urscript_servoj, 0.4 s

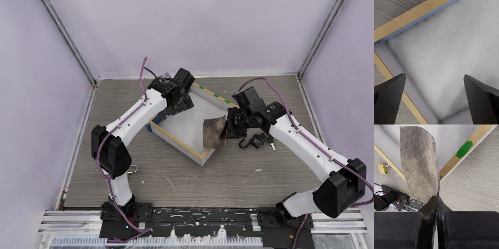R joints 33 82 75 -50 -13 41, 252 -70 197, 31 48 -82, 2 -87 -50, 2. L joints -34 105 102 -66 -26 -57, 366 121 190, 51 18 -84, 45 -89 9, 87. Camera -167 8 939, 53 7 -85, 4 -100 -5
servoj([0.5713, 1.4352, 1.3114, -0.8776, -0.2273, 0.7105]) # right
rq_move(248) # right
servoj([-0.5892, 1.8339, 1.7852, -1.1496, -0.4501, -0.9943]) # left
rq_move(9) # left

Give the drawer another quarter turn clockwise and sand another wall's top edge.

rq_move(255) # right
servoj([-0.6674, 1.8244, 1.7485, -1.4418, -0.5573, -1.5425]) # left
rq_move(7) # left
